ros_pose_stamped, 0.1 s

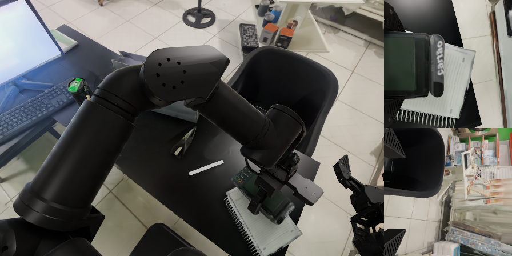R 608 -233 185, 94 20 -29, 20 -98 -1, 108. L 376 -64 57, -11 -20 -97, -96 26 5, 87. Camera 129 50 763, 42 29 -86, 58 -82 0
right_pose: {position: {x: 0.6075, y: -0.2331, z: 0.1851}, orientation: {x: -0.799, y: -0.080, z: -0.593, w: 0.063}}
right_gripper: {position: 0.1076}
left_pose: {position: {x: 0.3760, y: -0.0637, z: 0.0574}, orientation: {x: 0.605, y: -0.788, z: 0.048, w: 0.107}}
left_gripper: {position: 0.0871}

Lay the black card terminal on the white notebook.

right_pose: {position: {x: 0.6075, y: -0.2328, z: 0.1850}, orientation: {x: -0.799, y: -0.081, z: -0.593, w: 0.063}}
right_gripper: {position: 0.1078}
left_pose: {position: {x: 0.3447, y: -0.0956, z: 0.0568}, orientation: {x: 0.535, y: -0.836, z: 0.040, w: 0.117}}
left_gripper: {position: 0.0694}
